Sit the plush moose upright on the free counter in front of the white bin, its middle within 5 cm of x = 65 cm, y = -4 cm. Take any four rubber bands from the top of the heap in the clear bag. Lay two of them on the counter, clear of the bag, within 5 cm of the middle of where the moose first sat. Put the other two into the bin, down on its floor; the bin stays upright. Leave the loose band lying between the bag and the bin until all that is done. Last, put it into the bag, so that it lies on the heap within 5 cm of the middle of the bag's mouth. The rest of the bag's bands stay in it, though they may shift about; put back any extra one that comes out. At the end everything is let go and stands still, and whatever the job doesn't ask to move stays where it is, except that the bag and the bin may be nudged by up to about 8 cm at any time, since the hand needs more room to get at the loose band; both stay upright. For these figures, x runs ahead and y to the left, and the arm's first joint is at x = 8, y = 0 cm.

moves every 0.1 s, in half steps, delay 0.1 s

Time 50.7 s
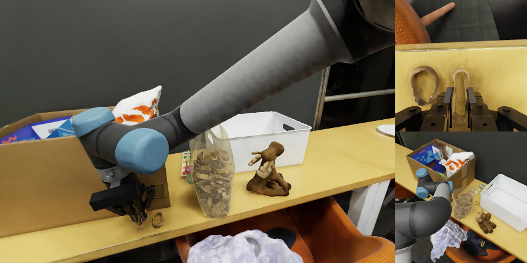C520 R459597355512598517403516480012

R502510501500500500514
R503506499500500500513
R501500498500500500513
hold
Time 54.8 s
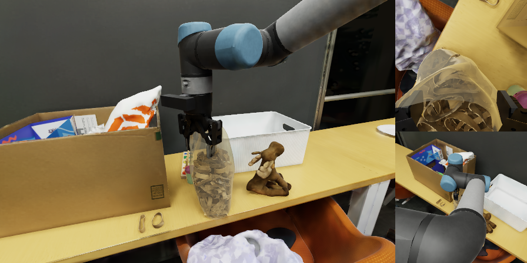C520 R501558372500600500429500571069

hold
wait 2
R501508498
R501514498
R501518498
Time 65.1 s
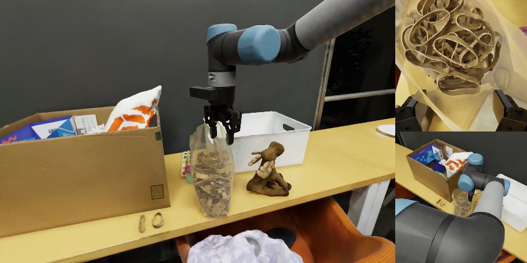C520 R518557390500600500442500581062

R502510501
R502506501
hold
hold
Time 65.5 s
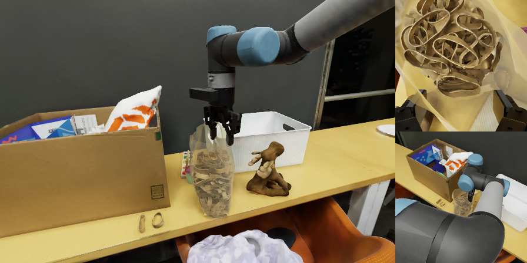C520 R518558389500600499442500581062

R503508499500502500500
R503514499500506500500
R501520498500508500500
R500520500500508500500
R501522498
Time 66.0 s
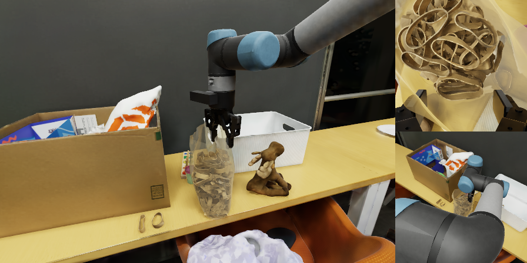C520 R518560389500600499444500583062

R501524498
R501526498
R500526500
R500520500
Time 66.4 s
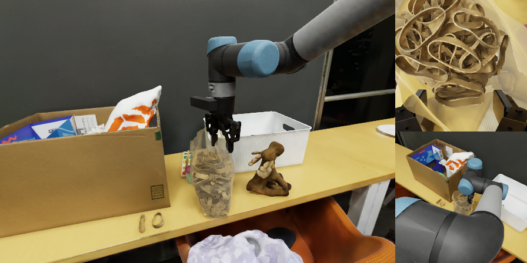C520 R518564389500600500445500584062

R500514500
R501508498500500500460
R501504498500500500460
R501502498500500500460
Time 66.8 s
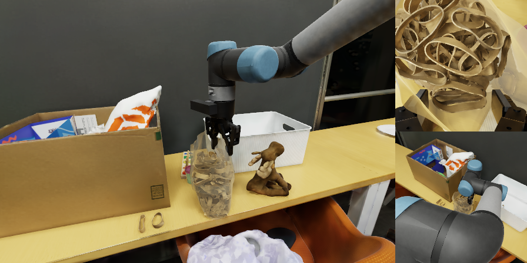C520 R518566389500600500445500584053

R500500500500500500460
R500500500500500500460
R500500500500500500460
R500482500
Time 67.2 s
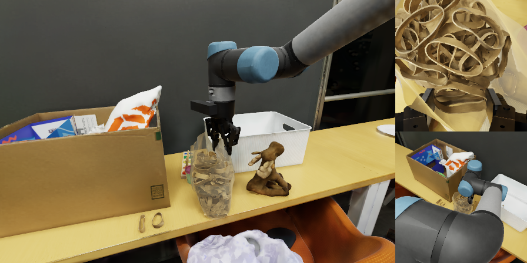C520 R518566389500600500445500584047

R500464500
R497432498
R492412495
R484394495502502501490
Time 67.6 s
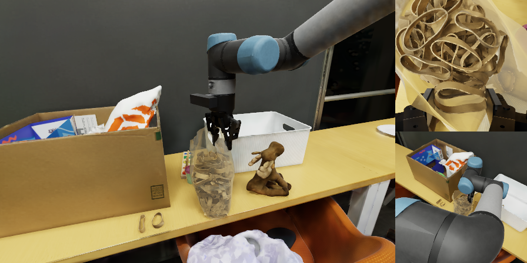C520 R518560389500600499445501584047

R480392494
R491400525502508501490
R504410554502512501490
R517422582502516501490
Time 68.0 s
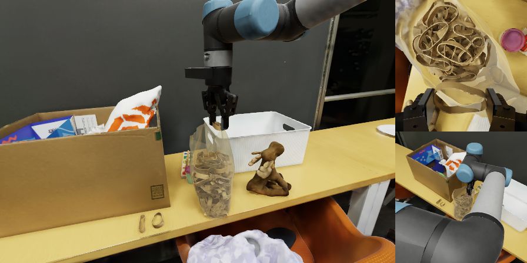C520 R516542390500600499448501585047

R522432585500514500490
R516460557500510500490
R508484524
hold
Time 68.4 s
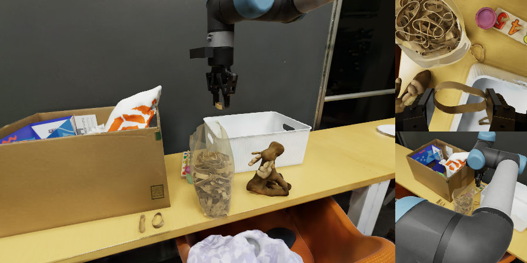C520 R519532403500600499455501589047

hold
R502496501
R502496501
R500496500
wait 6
R507524523
R524594579500502500490
R555686641500506500490
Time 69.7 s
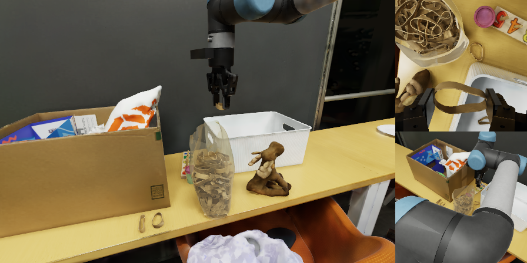C520 R520535406500600500455500589047

R588760676500508500490
R567684615500506500490
R577688599498506499490
R581686585
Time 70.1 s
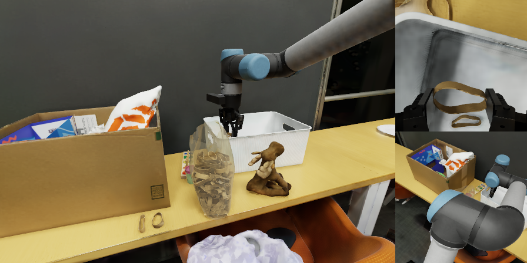C520 R532570431500600500459499591047

R585692579498506499490
R541592533
R512528507
R503508499
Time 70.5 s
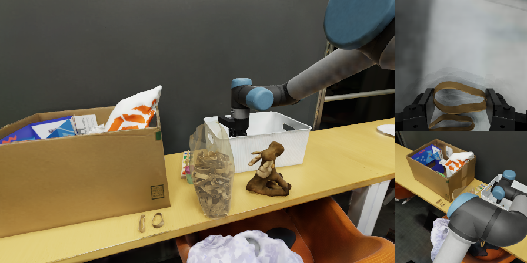C520 R543595442500600500461500592047

R501510498
R502510497
R501508498
hold
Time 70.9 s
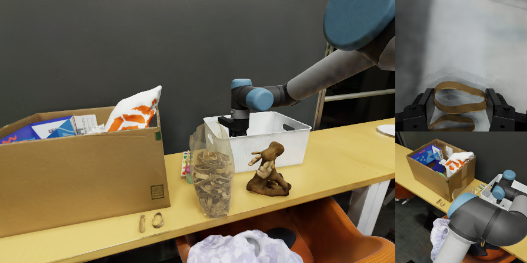C520 R543595442500600500461500592047

hold
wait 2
R501512498
R501522498
R500522500
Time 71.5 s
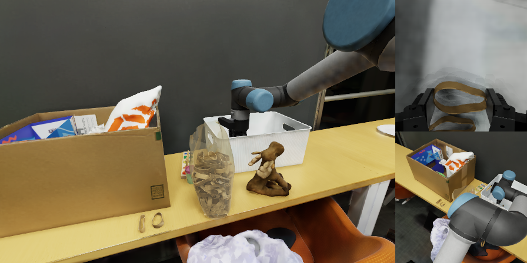C520 R543597441500600500461500592047

R500518500
R500510500500500500518
R500504500500500500518
R500500500500500500518
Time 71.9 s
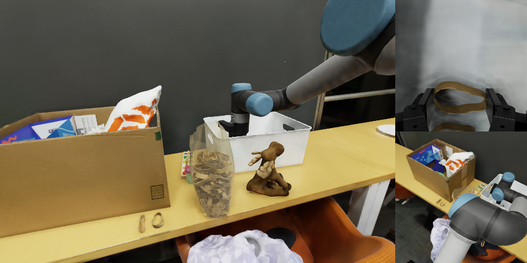C520 R543599441500600500461500592050

R500500500500500500512
R500478500
R500458500
R496420502
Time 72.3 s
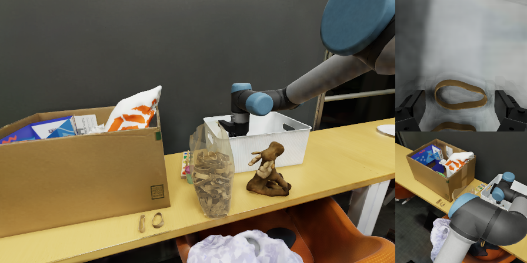C520 R544598441500600499461501592065

R492394505
R475374503
R459372498501502503500
R428384490500508507500
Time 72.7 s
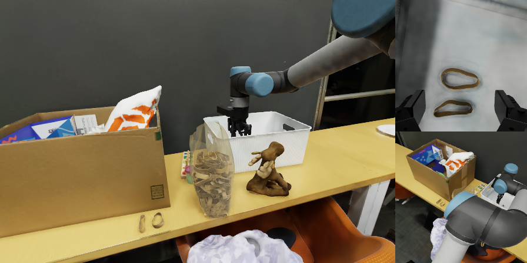C520 R541581441500600499462501592065

R409398483500512512500
R391412478499512513500
R389416477499512513500
R387418476499512513500
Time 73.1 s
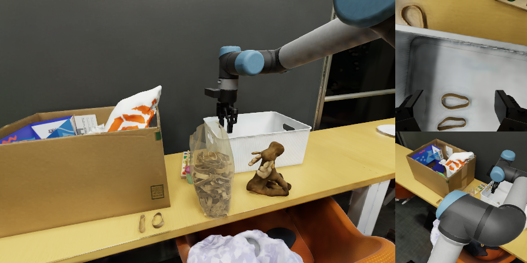C520 R526565438494600498468500595065

R388424474497514512500
R428452483497508508500
R468480491
R497498498
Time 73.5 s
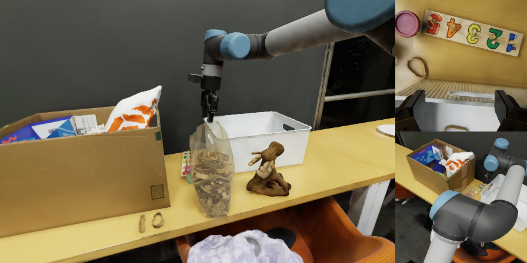C520 R509553435487599497475500597065

R497498498
R497498498
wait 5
R491528504498506506500
R475582506497516517500
R471606505495520518500
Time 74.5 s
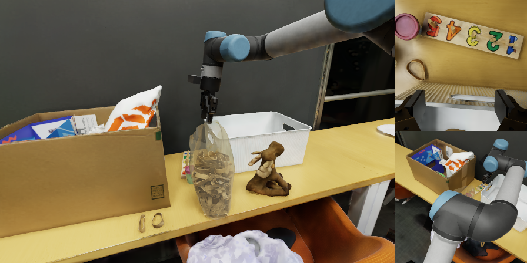C520 R508556435485599497477499597065

R483572501495512511500
R497526501
R504508500
R505508503
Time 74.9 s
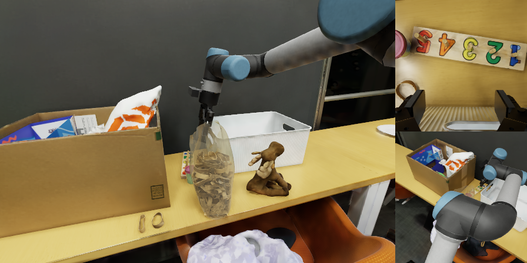C520 R504566435478597496483500599065

R505508503
R503508502
R503506502
R502504501
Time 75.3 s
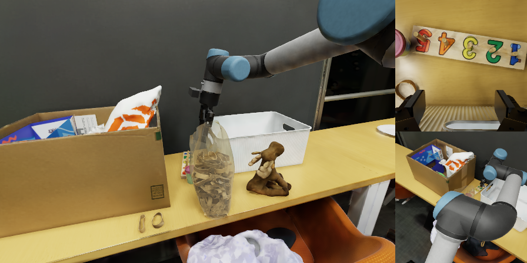C520 R505567435478597496483500599065

hold
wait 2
R509500501
R519500503
R526498504
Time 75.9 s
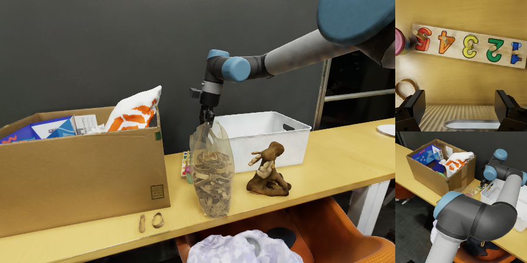C520 R506568436478597496483501599065

R526494504
R525490506
R525490506
R525488506
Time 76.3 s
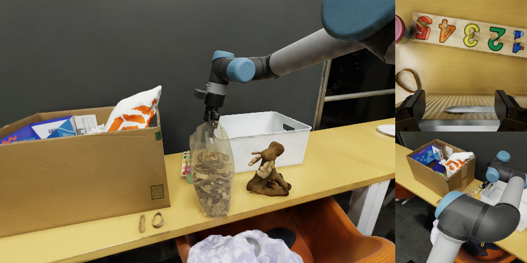C520 R510569436478597495483501599065

R526490504
R527488505
R527490505
R527488505
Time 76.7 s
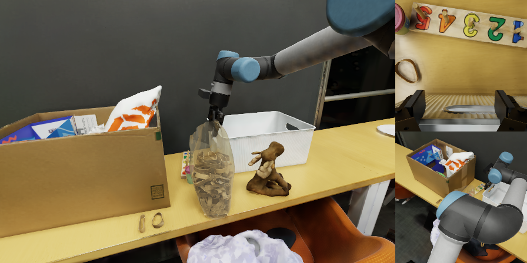C520 R515569437478597495483501599065

R526490504
R527488505
R527490505
R529490506
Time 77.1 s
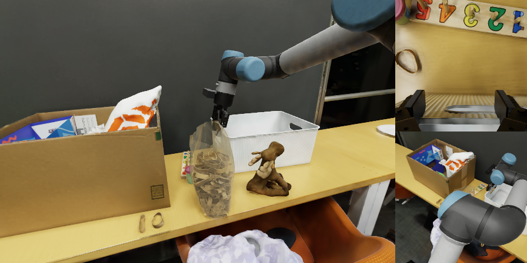C520 R519569438478597495483501599065

R527490505
R527490505
R527490505
R527490505
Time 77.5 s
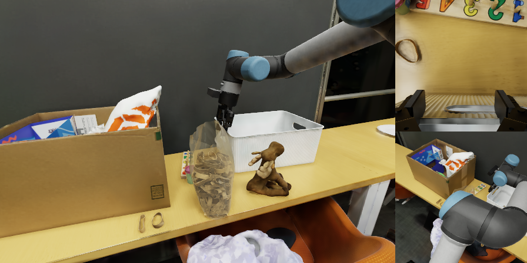C520 R524569438478597495483501599065

R527488505
R509472501
R489454495
R471440475502492501500
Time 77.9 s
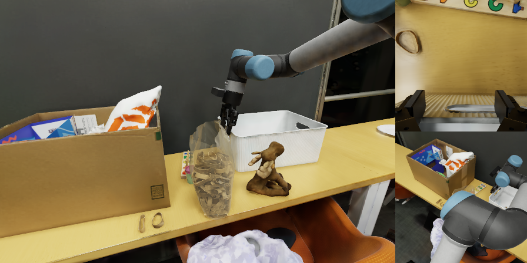C520 R527567439478597495483501599065

R464434456501482503500
R455426429500472504484
R450422414497466505484
R448422403497462505485
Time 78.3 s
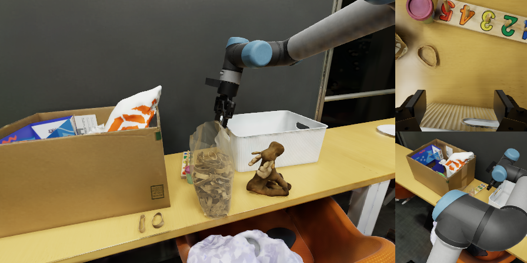C520 R520557430477597491472502596056

R448422403497462505500
R464448437499476502500
R484472473500490500500
R498492496
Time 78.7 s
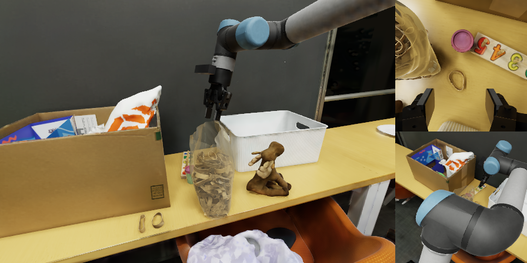C520 R513547416478596485454503589049

R498492496
R498492496
R497492498
R498494499
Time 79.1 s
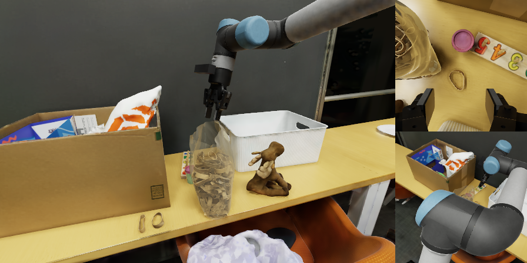C520 R513546416478596485454503589049

R498496499
hold
hold
hold
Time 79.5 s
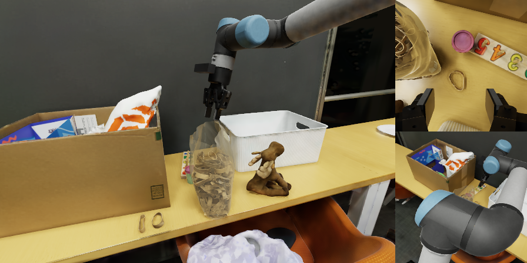C520 R513546416478596485454503589049

hold
R500506500500496500500
R499528502499488502500
R500558504499476502500
R498588506496464502500
R501610506494454501500
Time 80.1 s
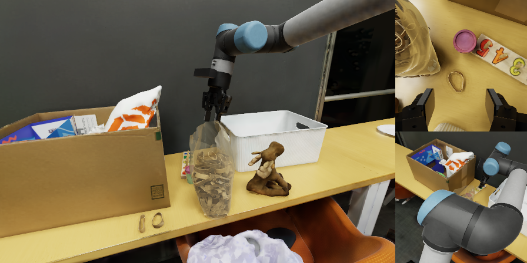C520 R512551416478596483445502583049

R502626501493448503500
R504634498492446505500
R504634493491448506500
R505626492491452506500
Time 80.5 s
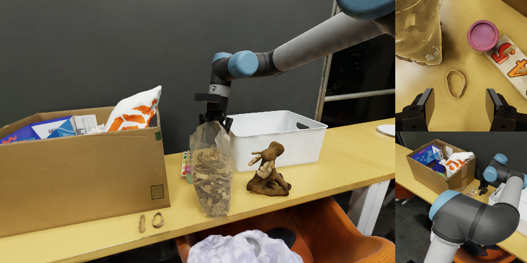C520 R513572416483595473421503561049

R506612490493458507500
R506590490494466506500
R505560492495478504500
R503532495497490501500
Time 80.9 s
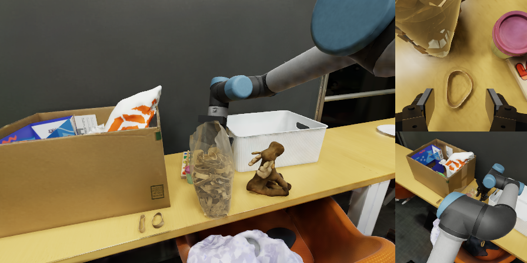C520 R514590415487593466408501540049

R501514498
R502510501
R503510499
R503510499
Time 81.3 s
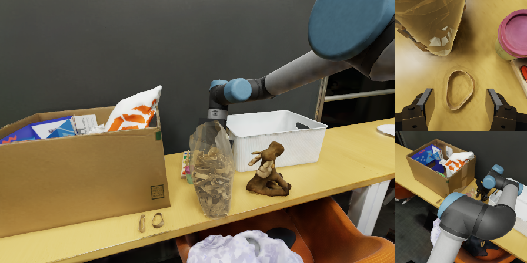C520 R514591414487593465407501537049

R501510498
R501508498
R503504499
hold
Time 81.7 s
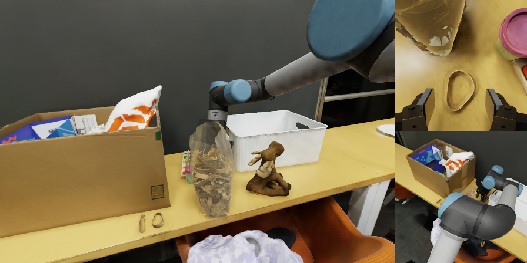C520 R514592414487593465407501537049

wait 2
R498506499
R498512496
R498516496
R497518493
R495518492
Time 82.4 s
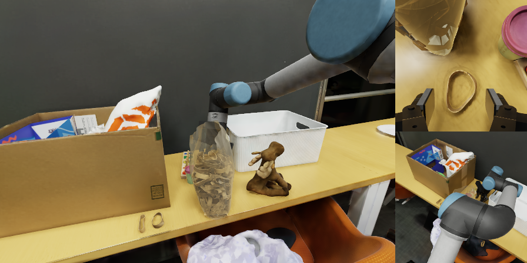C520 R514594414487593465407502537049

R496520491
R496520491
R495520490
R495516490
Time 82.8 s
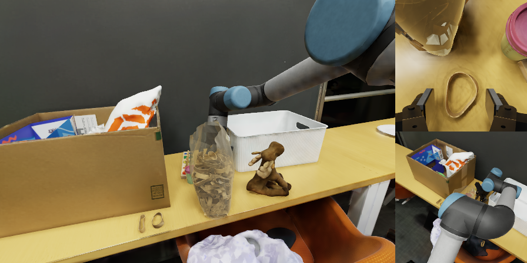C520 R513598413488593465407502537049

R496514491
R497508493500500500460
R496504495500500500460
R498502496500500500460
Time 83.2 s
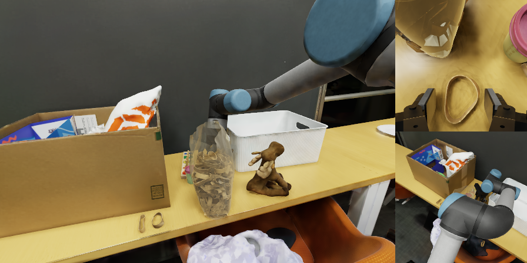C520 R513599412488593465407502537039

R498500496498500499469
R498500496500500500470
R498500499500500500470
R500480504500500500470
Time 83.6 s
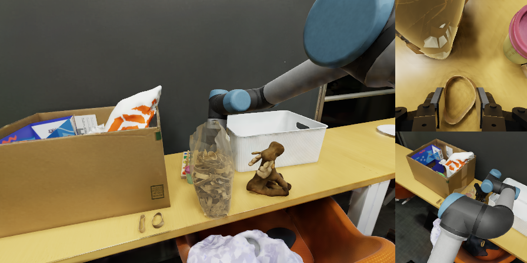C520 R513600412488593465407502537030

R501458513
R496420514
R489394514
R482370510
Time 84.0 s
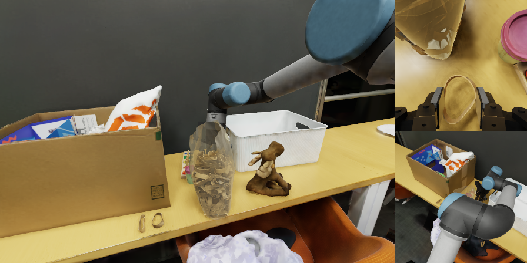C520 R513592413488592464407503537030

R477364509
R477358507
R476358504
R484366476
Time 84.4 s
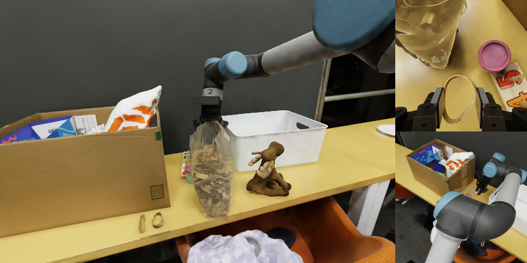C520 R509569414488592464407503537030

R489374450
R496392417
R501406401
R506416390
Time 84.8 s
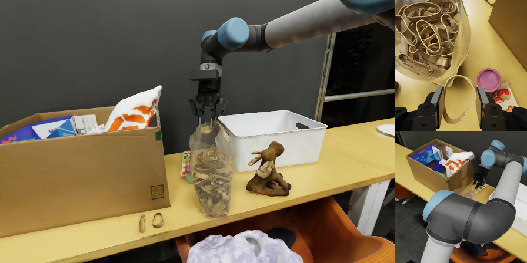C520 R508549404488593464407503537030

R506418390
R502444430
R500470469
R498490499
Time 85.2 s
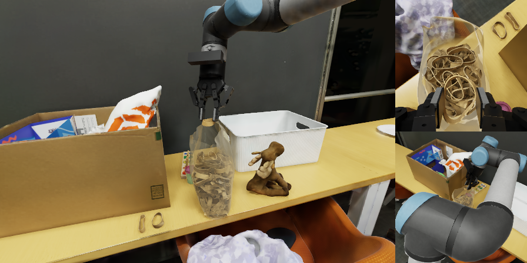C520 R509538388488593464407502537030

R500492500
R500492500
R500492500
R500494500
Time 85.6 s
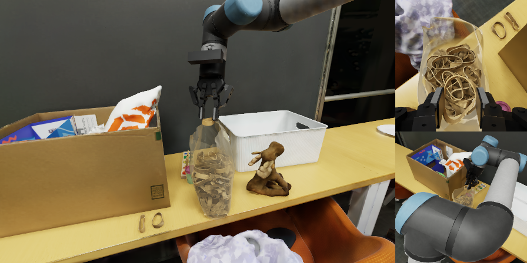C520 R509538388488593464407502537030

R500496500
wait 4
R500520493
R502566475
R506606457
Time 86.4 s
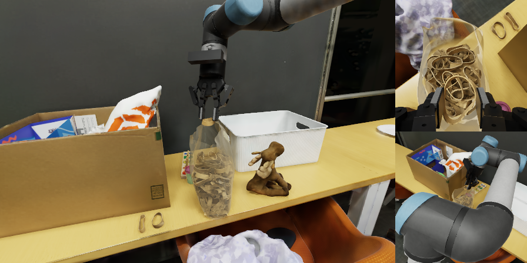C520 R509540387488593465407502537030

R509600456
R504554474
R501514491
hold
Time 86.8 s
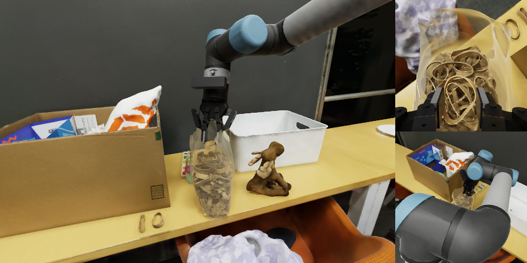C520 R510554381488593465407502537030

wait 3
R498508499
R498514499
R498518499
R501520498
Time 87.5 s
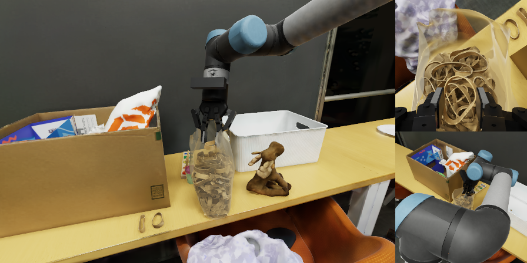C520 R510554381488593465407502537030

R501524498
R501526498
R501528498
R501528498
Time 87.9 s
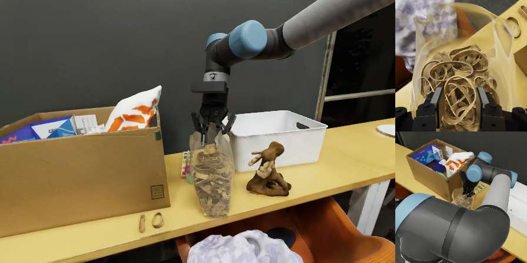C520 R510557381487593465407501537030

R500526500
R500522500
R500516500498500499516
R501510498498500499516
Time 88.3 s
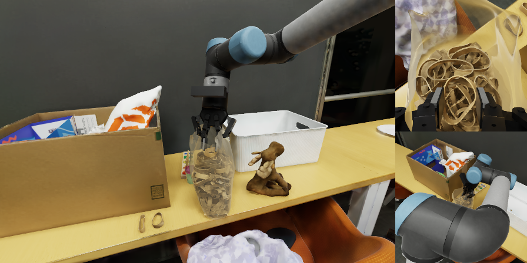C520 R510560381487593465407502537030

R501508498498500499516
R500508500500500500509
R500486500
R500464500
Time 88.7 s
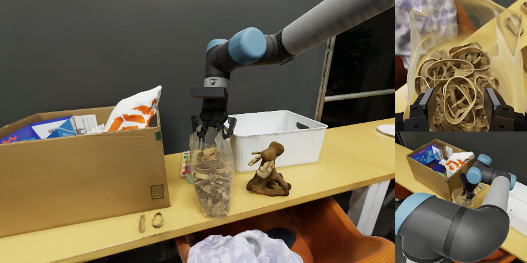C520 R510560381488593465407502537046

R501424503
R503400507
R504376509
R504370512
